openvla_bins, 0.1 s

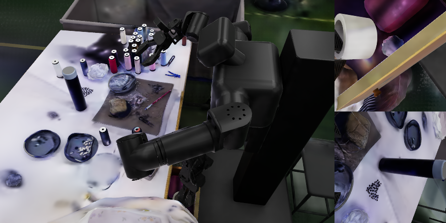R -136 -258 1400, -76 61 23, -43 -73 54, 76. L 68 382 1161, -21 82 54, 71 51 -49, 11. Camera 1325, 0 -65 -76

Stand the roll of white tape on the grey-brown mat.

135 136 131 131 128 115 136 128 119 127 134 140 124 0
